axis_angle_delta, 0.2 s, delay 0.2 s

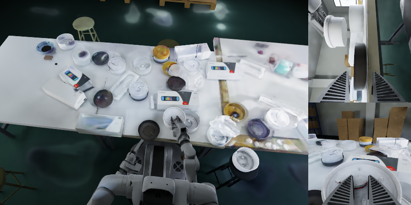R 533 -92 180, 90 27 -34, 29 -96 0, 34. L 376 138 19, 91 -41 0, 0 0 -100, 55. Camera -112 25 1411, 53 3 -85, 10 -99 2

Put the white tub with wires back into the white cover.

right position: 1.8 -5.4 -0.3; rotation: 0.06 -0.01 -1.00 5.2; gripper: 2.9
left position: 0.0 0.0 0.0; rotation: 0.92 0.11 -0.38 0.1; gripper: 5.5
